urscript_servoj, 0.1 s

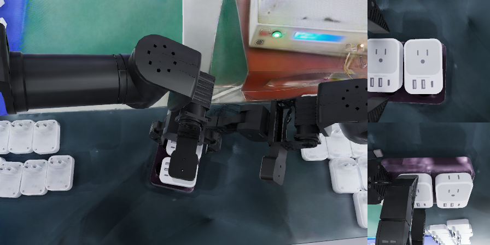R joints -81 -59 114 -104 28 -21 8, 398 -49 54, 19 75 -64, 15 62 77, 0. L joints 84 164 66 -92 -9 -24 -68, 353 -5 48, 0 0 -100, 23 97 0, 102. Camera 168 3 757, 32 -1 -95, -3 -100 0
servoj([-1.4103, -1.0325, 1.9867, -1.8181, 0.4959, -0.3728, 0.1472]) # right
rq_move(255) # right
servoj([1.4739, 2.8618, 1.1510, -1.6135, -0.1557, -0.4211, -1.1801]) # left
rq_move(13) # left

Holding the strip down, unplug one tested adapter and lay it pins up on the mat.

servoj([-1.4058, -1.0287, 1.9915, -1.8144, 0.5017, -0.3708, 0.1472]) # right
servoj([1.4774, 2.8633, 1.1492, -1.6099, -0.1593, -0.4213, -1.1771]) # left
rq_move(109) # left
